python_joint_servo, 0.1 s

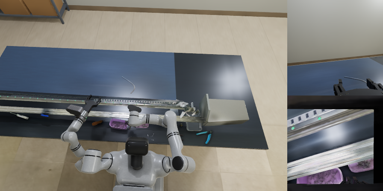R joints 91 107 -129 -77 -113 -85 283, 301 85 72, 16 14 -98, -26 -95 -18, 10. L joints -3 -111 38 120 109 78 -154, 427 337 269, 93 -23 -27, -24 -97 2, 66. Camera -95 -34 1325, 47 2 -88, 5 -100 0
right.servo_j([1.584, 1.869, -2.247, -1.344, -1.968, -1.492, 4.937])
right.gripper.move(0.010)
left.servo_j([-0.049, -1.936, 0.666, 2.099, 1.909, 1.367, -2.691])
left.gripper.move(0.066)

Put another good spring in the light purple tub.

right.servo_j([1.372, 1.747, -2.272, -1.582, -1.941, -1.573, 5.161])
